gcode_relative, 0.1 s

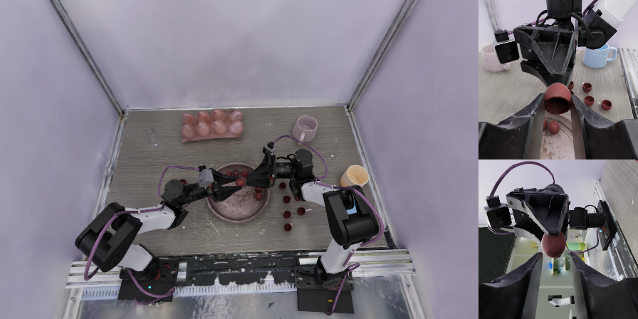R 278 -33 215, -5 100 0, -1 0 -100, 34. L 259 10 223, 30 -94 18, -95 -31 0, 30. Camera -105 -13 1002, 50 2 -86, 5 -100 0

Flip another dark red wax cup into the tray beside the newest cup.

T1 G91 G1 X0.0 Y0.0 Z0.0 A0.0 B0.0 C0.0 S33.2
T2 G91 G1 X-0.2 Y-1.0 Z0.8 A0.0 B-0.2 C-0.6 S23.5
